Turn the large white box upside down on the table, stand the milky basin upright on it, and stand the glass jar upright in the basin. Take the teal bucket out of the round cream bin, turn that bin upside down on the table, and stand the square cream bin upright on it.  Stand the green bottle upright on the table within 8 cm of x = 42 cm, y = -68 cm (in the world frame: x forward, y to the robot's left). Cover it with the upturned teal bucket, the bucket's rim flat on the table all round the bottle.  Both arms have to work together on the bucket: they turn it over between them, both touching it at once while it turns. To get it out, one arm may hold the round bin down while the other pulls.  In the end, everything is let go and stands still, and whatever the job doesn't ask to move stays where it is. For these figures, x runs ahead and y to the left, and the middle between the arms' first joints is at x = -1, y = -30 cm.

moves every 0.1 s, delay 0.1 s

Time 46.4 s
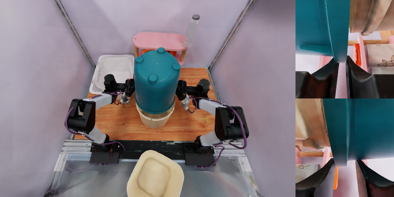C559 R533651363400500505500400498032 L490651366600500495500600502011

R499506501497500500500 L499510497495501501490
R499504501 L500507497497501500490
R500502501 L500505498
R500501500 L500504498
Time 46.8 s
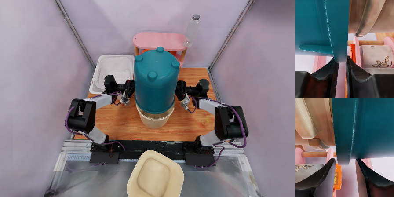C559 R533652364400500505500400500032 L490654366600500496500600497011

hold
L501498499
L501498499
L500497500
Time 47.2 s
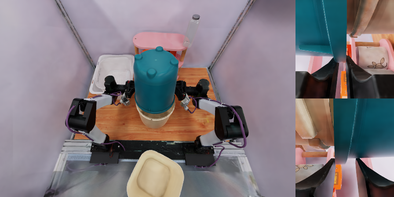C559 R533653364400500505500400500032 L490654366600500495500600495011

L500497501
L500498501
L500498501
L500498501
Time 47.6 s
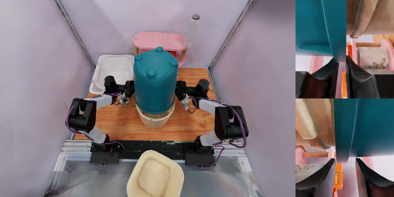C559 R533653364400500505500400501032 L490654365600500494500600496011

L500499502
L500499502
R511500508
R522500515
R529489517493507501500
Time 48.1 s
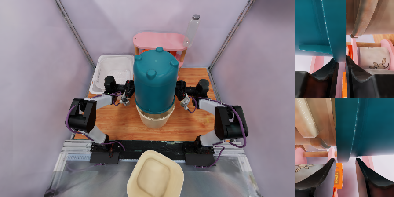C559 R535655365400500507500400503032 L490654365600500494500600497011

R530473514488513502500
R527443503483521504526
R528421497479528507526
R527408491477530510519
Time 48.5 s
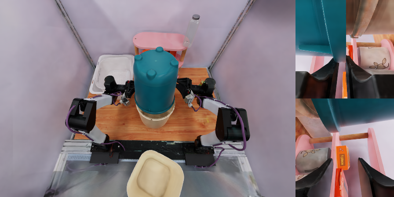C559 R544644368403499524504401515057 L490654365600500494500600497011

R527411490474530512500
R523423488471525515500
R521431487470522517500
R517434481471516518500
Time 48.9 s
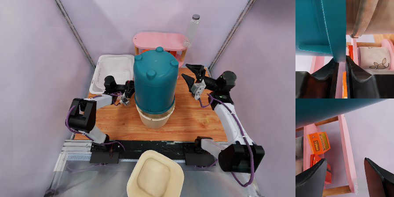C559 R549612362412494547520405526058 L490654365600500494500600497011

R512431475473512519500
R504428467475505520500
R496427462476500521500
R485432456474494521500
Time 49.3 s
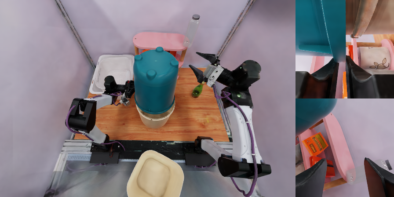C559 R551588353417489555538417541058 L490654365600500494500600497011

R477437455471490522500
R465452455467485520500
R456467457464482519500
R448488463459482515500
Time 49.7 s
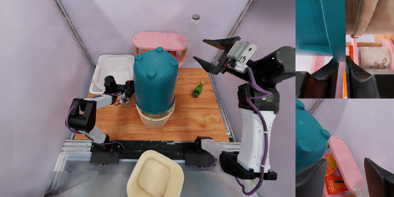C559 R542566338412484545544435562058 L490654365600500494500600497011

R443501467457483511500
R437519473455487505500
R434532478454490500500
R442542487457497496500
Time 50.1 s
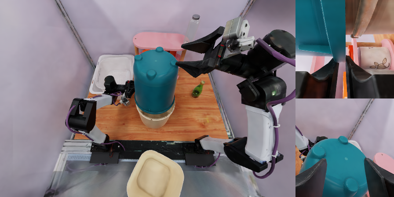C559 R520567326404492527528470591058 L490654365600500494500600497011

R452544495462502493500
R475529500475506495500
R494507499488505499500
R505491497498504502500
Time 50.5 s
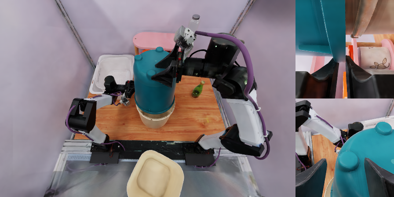C559 R506582327404512527528502596058 L490654365600500494500600497011

R507484493503502504500
R505484493504500504500
R504485493504499504500
R504485492504499504500
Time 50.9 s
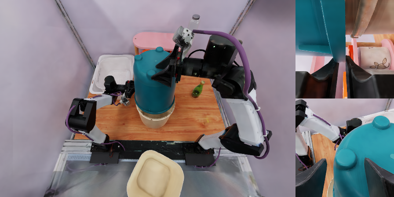C559 R506582328405512529530503595058 L490654365600500494500600497011

R504486492504499503500
R503488493504499503500
R501491495503499502500
R499498498
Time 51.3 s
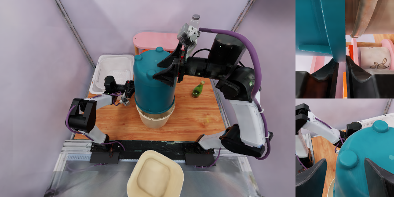C559 R508578326405508530530501595058 L490654365600500494500600497011

R497501501
R497503503
R497503503
R497503502
R498503502
R498503502
R498503502
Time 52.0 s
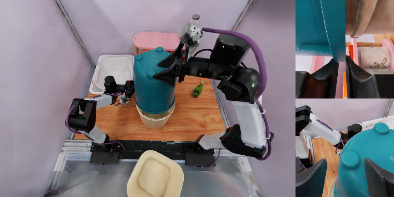C559 R508578325405507529529501596058 L490654365600500494500600497011

R499502502
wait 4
R494506506500498500500
R488512511500496500500
R479516513500496500500
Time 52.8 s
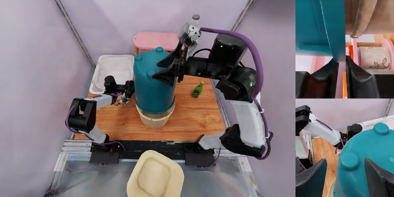C559 R506579326404507528528501596058 L490654365600500494500600497011

R474516513500497500500
R480514509
R488514504
R496510502
